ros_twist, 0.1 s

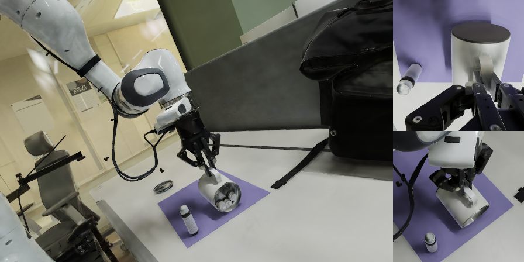R 486 -130 113, -2 -10 -99, 98 -21 0, 15. Camera 174 -697 364, 48 85 -20, 76 -52 -38

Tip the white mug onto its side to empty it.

twist: {linear: {x: 0.000, y: 0.000, z: 0.000}, angular: {x: 0.00, y: 0.00, z: 0.00}}
gripper: {position: 0.000}
